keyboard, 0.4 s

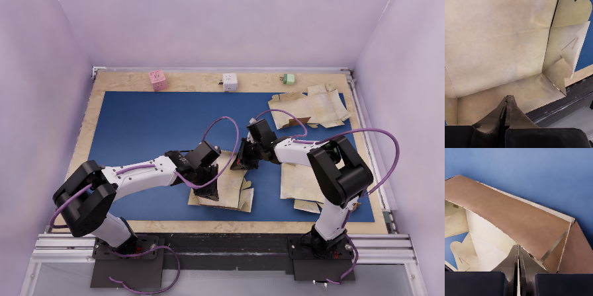R 45 940 446, -55 79 26, 81 58 -5, 0. L -17 903 318, 43 90 10, 90 -42 -12, 0. Camera 959, 0 88 48, 100 0 0

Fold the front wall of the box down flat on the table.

L> d2 f10 s29 k1 q1 j3
